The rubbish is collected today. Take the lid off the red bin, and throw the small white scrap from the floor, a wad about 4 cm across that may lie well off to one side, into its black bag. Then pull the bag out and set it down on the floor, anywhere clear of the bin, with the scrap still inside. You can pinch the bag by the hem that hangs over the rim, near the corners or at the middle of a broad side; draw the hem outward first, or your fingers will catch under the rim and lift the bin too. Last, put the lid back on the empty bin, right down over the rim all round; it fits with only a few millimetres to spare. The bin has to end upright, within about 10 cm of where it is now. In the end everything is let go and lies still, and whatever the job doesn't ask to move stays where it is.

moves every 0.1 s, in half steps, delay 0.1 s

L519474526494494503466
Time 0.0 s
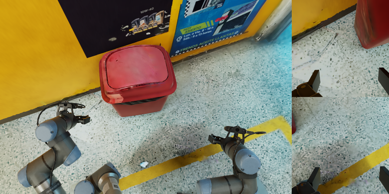C568 R596745298508589546599500483088 L413743326506588547599501486088

L536448554490488503466
L553426577487484505467
L550428575486484503483
L550428575485486506500
L550430575484486504500
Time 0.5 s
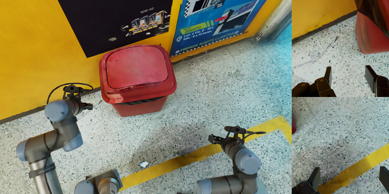C568 R596745298508589546599500483088 L422731338499592539600503496054

L550434573485486506500
L550438571486484503500
L548442569487486505500
L546444569487486505500
L546448569487486505500
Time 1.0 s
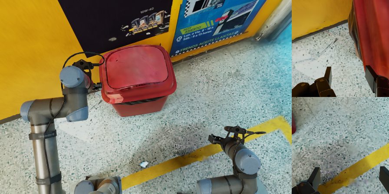C568 R596745298508589546599500483088 L433716355492596528600506507054

L546450569486486503500
L548450569486486503500
L548450567487486505500
L531470545492490503500
L512490521
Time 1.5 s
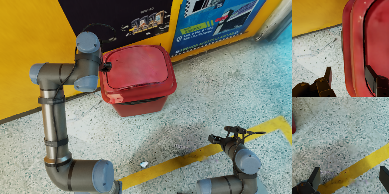C568 R596745298508589546599500483088 L443704370486597517598511517054

hold
hold
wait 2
L502510502
L503522506
L505532510
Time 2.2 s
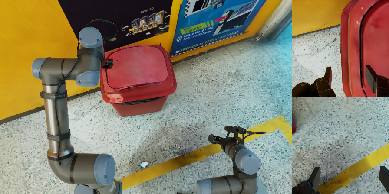C568 R596745298508589546599500483088 L444705371486598516598511517054

L507532509
L507528507
L505528508
L503528508
L505532508
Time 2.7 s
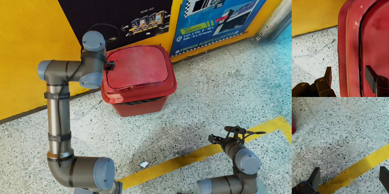C568 R596745298508589546599500483088 L444712373486598516598511517054

L505532508
L505526506
L501526506
L500526504
L500532504
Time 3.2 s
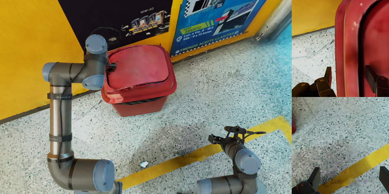C568 R596745298508589546599500483088 L445718375486598516598511517054

L500528504
L498530504
L498530504
L496534502
L496526502
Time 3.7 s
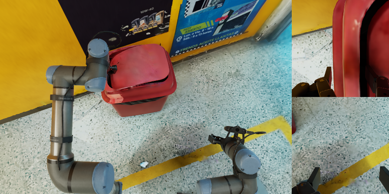C568 R596745298508589546599500483088 L445725376486598516598511517054

L498514500500500500460
L500504500500500500460
L500500500500500500460
L500502500500500500462
L500500500500500500478
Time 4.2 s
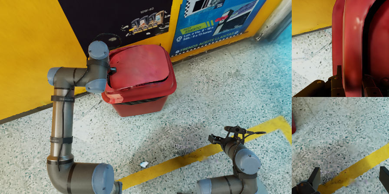C568 R596745298508589546599500483088 L444728376486598516598511517021

L500500500500500500481
L500500500500500500481
L500500500500500500481
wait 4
L500484500
L500468500
L495452490
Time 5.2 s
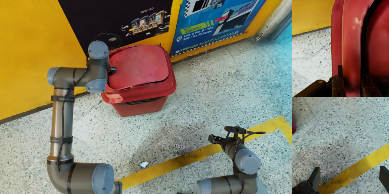C568 R596745298508589546599500483088 L444726376486598516598511517019

L488450481
L478448462
L475442452
L472442445
L472440445
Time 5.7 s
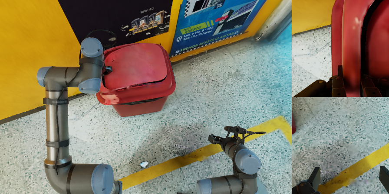C568 R596745298508589546599500483088 L441715369486598516598511517019

L482462464
L492480483
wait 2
L488498499
L455496493500498500490
L407494480498496500490
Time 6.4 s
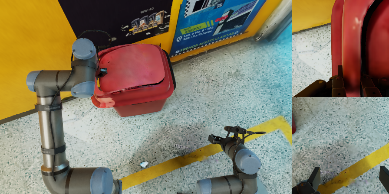C568 R596745298508589546599500483088 L436709363486598516598511517019

L361492463498494500490
L329490442498492498490
L310492420500490498490
L304492397500488498490
L310498378500488498490
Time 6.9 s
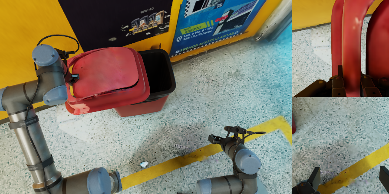C568 R596745298508589546599500483088 L402707351486598514597511523019

L324500362500488500490
L345506354500490500490
L369508353502490502490
L394510361502490502490
L420512376502490502490
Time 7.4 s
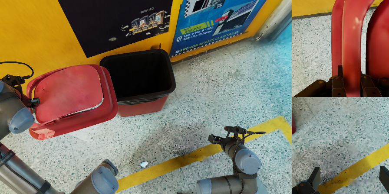C568 R596745298508589546599500483088 L366708320484598513594511531019

L440512396502492502490
L461510422
L479508452
L492504479
L498502496
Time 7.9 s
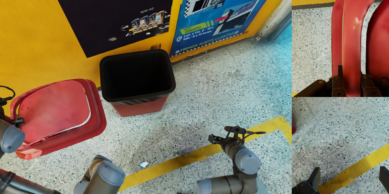C568 R596745298508589546599500483088 L355710301483598514593511536019

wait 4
R498502502
R491508507498502502500
R479516514499504506500
R466528520497506508500
R452536525497508510500
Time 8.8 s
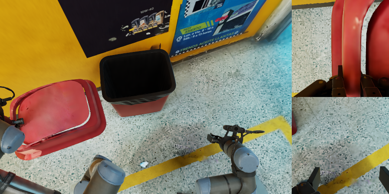C568 R594746299507589545598502482088 L355710301483598514593511536019

R441546531493512513500
R431552534494514515500
R421560533492516517500
R411566530490516517500
R402574527488518519500
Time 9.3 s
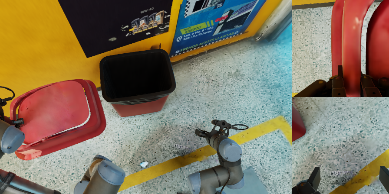C568 R580757306501591541595511472088 L355710301483598514593511536019

R394580522488520517500
R387584516486522518500
R382588509484524516500
R381590499484526516500
R378594487483526514500
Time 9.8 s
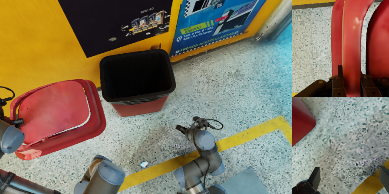C568 R555775310494595531587520455088 L355710301483598514593511536019

R379594477483528512500
R382596469481528510500
R387594460481528508500
R392594451483528506500
R399592444482528504500
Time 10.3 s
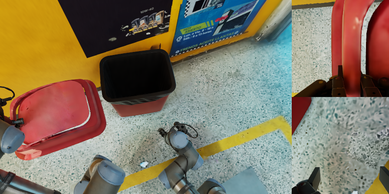C568 R529796304492598519573519434088 L355710301483598514593511536019

R407590438484528504500
R416586435484528502500
R426582430486528500500
R436576428486526498500
R444572430487524495500
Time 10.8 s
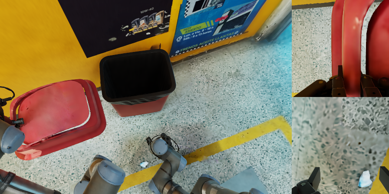C568 R511814291493599510558512419088 L355710301483598514593511536019

R452566433489522495500
R461560436491522495500
R469552441492520497500
R476546448493518495500
R481538456495514494500
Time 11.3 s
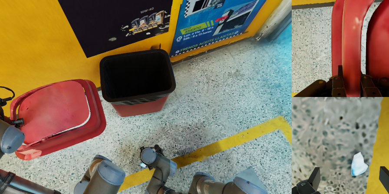C568 R500829275497600502541503409088 L355710301483598514593511536019

R486530463498510496500
R491522473498508498500
R494514485
R497506492
hold
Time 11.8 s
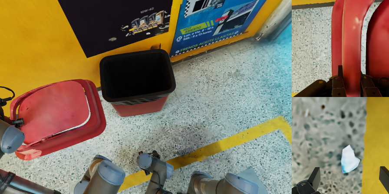C568 R498834269500600500535501406088 L355710301483598514593511536019

hold
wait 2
R502512496500500500481
R501524494500500500481
R501534494500500500482
R502532496
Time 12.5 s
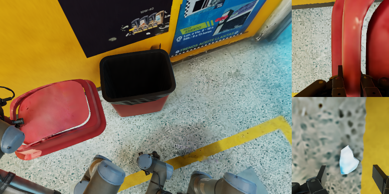C568 R498837268500600500535501406070 L355710301483598514593511536019

R502530496
R500528498
R500522498
R500520500
R500518500
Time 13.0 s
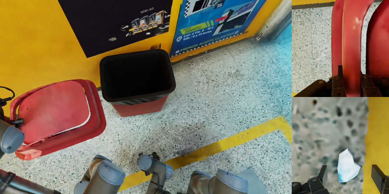C568 R498843267500600500535500406069 L355710301483598514593511536019

R500520500
R500514500
R502508500500500498460
R500502500500500498460
R500500500500500500460
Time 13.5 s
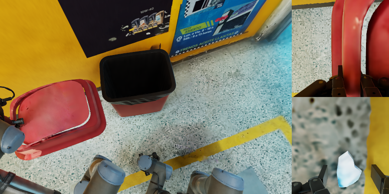C568 R498846267500600500535500406060 L355710301483598514593511536019

R498500502500500500460
R500500502500500500463
R500500502500500500463
R500500500500500500463
hold
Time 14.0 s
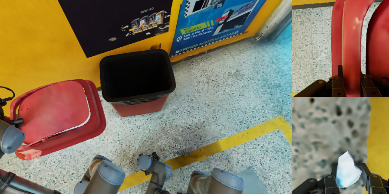C568 R498846267500600500535500406038 L355710301483598514593511536019

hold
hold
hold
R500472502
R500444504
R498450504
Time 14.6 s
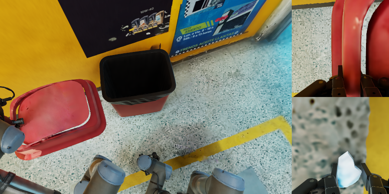C568 R498843267501600500535500406037 L355710301483598514593511536019

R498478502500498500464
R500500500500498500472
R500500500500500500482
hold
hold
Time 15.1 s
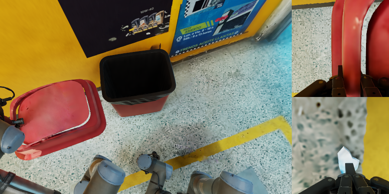C568 R498839268500600500535500406000 L355710301483598514593511536019

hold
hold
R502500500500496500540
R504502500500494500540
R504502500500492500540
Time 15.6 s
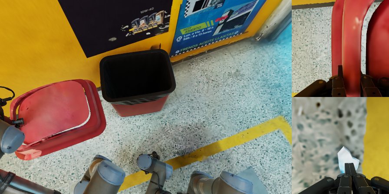C568 R498839268500600500536500407008 L355710301483598514593511536019

R504502500500492500540
R502500500500492500530
R504500500500494500518
R502502500500496500506
R502504500
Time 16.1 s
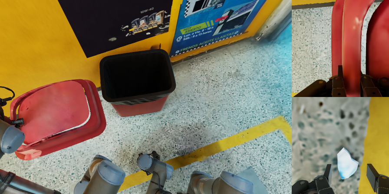C568 R499839267501600500542500409056 L355710301483598514593511536019

R500506500
R500506500
R500506500
R500506500
R500506500
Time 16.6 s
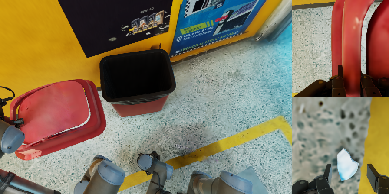C568 R499840267500600500542500409056 L355710301483598514593511536019

R500506500
R500506500
R500506500
R500506500
R500506500
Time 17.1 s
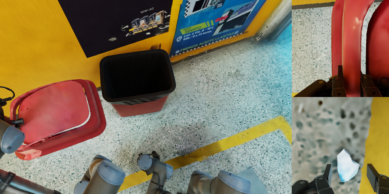C568 R499841267500600500542500409056 L355710301483598514593511536019

R502508500
R502508500
R502506500
R500504500
R500506500
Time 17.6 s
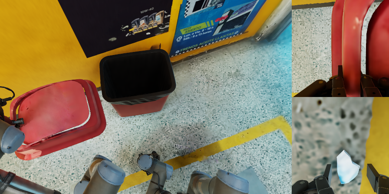C568 R499842267500600500542500409056 L355710301483598514593511536019

R500506500
R500508500
R500506500
R500508500
R500506500
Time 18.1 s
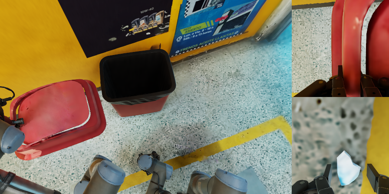C568 R499844267500600500542500409056 L355710301483598514593511536019

R502506500
R502506500
R502506500
R500506500
R500506500
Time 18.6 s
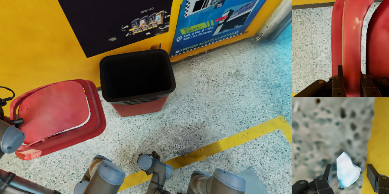C568 R499845267500600500542500409056 L355710301483598514593511536019

R500506500
R500506500
R500506500
R500506500
R500506500
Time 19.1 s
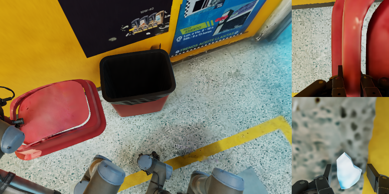C568 R499846267500600500542500409056 L355710301483598514593511536019

R500504500
R502504500
R502504500
R502506500
R500500500
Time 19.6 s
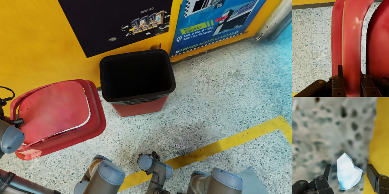C568 R498846267500600500542500409057 L355710301483598514593511536019

hold
R500504500
R500506500
R500504500
hold
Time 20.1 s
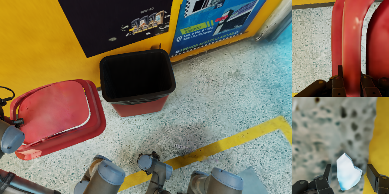C568 R499846267500600500542500409056 L355710301483598514593511536019

hold
hold
R500498500
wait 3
R498498500500500502460
R498498500500500502460
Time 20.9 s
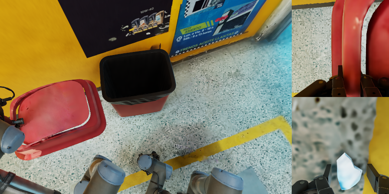C568 R499846267501600500542500409055 L355710301483598514593511536019

R500498500500500502460
R504502500500500498461
R504502500500500498463
R504502500500500498463
R502502500500500500463
